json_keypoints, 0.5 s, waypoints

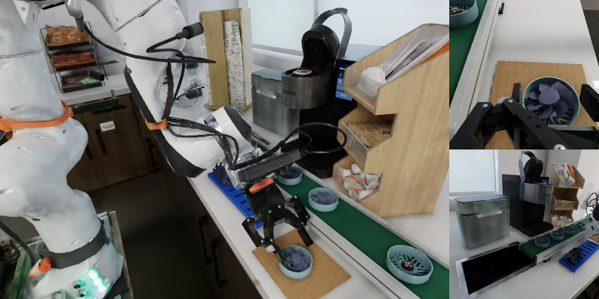R 371 -303 42, -3 -84 -54, -100 3 0, 64. Camera 95 -566 488, 41 77 -48, 85 -52 -10
{"arm": {"points": [373.7, -202.1, 107.2, 412.7, -304.1, 42.0, 328.3, -301.2, 41.6]}}

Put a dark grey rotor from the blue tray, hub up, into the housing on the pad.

{"arm": {"points": [373.1, -225.6, 149.3, 391.2, -304.5, 58.1, 347.3, -302.7, 58.4]}}
